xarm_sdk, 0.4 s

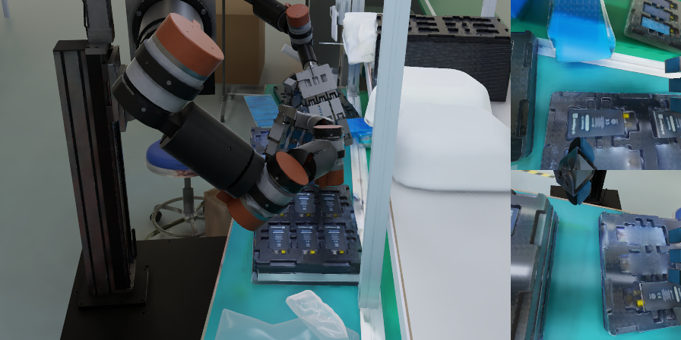R 327 -39 81, -33 -20 -92, -53 -77 36, 137, tips -101 -34 149, -160 -195 131, -132 -216 127, -102 -232 126. L 457 189 62, 26 24 -93, 53 -84 -7, 139, tips -104 38 147, -155 201 129, -125 218 128, -91 228 130. Base. Camera 116 -1582 872, 8 88 -47, 100 -9 0
right.set_servo_cartesian([326.8, -39.4, 81.3, 158.7, 8.4, -37.8])
right.set_gripper_position(820)
right.move_thumb(-100.9, -34.0, 149.5)
right.move_index(-160.0, -195.4, 130.6)
right.move_middle(-132.3, -215.6, 127.2)
right.move_ring(-102.2, -232.2, 125.9)
left.set_servo_cartesian([457.1, 188.9, 62.1, -176.0, -20.6, 30.9])
left.set_gripper_position(817)
left.move_thumb(-104.3, 37.6, 146.7)
left.move_index(-154.8, 201.4, 129.1)
left.move_middle(-124.6, 218.0, 128.4)
left.move_ring(-91.1, 228.4, 129.9)
base.move(0.0, 0.0, 0.0)

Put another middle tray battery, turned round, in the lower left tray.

right.set_servo_cartesian([297.1, -19.6, 80.9, 158.7, 8.4, -37.8])
right.set_gripper_position(833)
right.move_index(-159.7, -195.1, 130.8)
right.move_middle(-132.1, -215.3, 127.4)
right.move_ring(-101.9, -231.9, 126.1)
left.set_servo_cartesian([427.4, 207.7, 61.8, -176.1, -20.5, 30.9])
left.set_gripper_position(830)
left.move_thumb(-104.4, 37.8, 146.6)
left.move_index(-153.4, 199.3, 130.4)
left.move_middle(-124.4, 217.7, 128.6)
left.move_ring(-91.0, 228.2, 130.1)
base.move(0.1, 0.0, 0.0)
